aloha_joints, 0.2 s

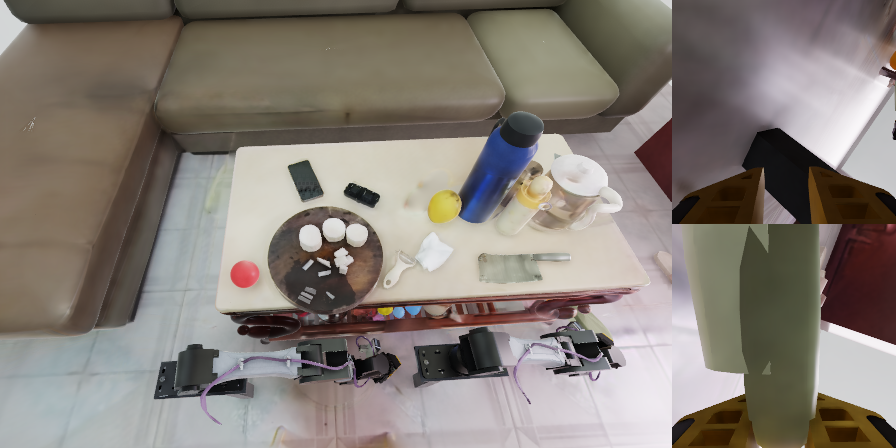R joints -89 207 140 42 -24 -114, 72 -918 153, 41 -83 -39, 37 -24 90, 16. L joints -86 206 122 47 -3 -114, 47 -218 71, 12 -78 -61, 43 -51 74, 19. Camera -107 -3 1290, 53 -3 -85, -6 -100 0
[-1.502, 3.596, 2.122, 0.820, -0.059, -1.983, 0.20, -1.561, 3.619, 2.449, 0.736, -0.413, -1.981, 0.17]

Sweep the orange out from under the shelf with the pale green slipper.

[-1.502, 3.596, 2.122, 0.820, -0.059, -1.983, 0.20, -1.561, 3.612, 2.446, 0.769, -0.413, -1.981, 0.01]
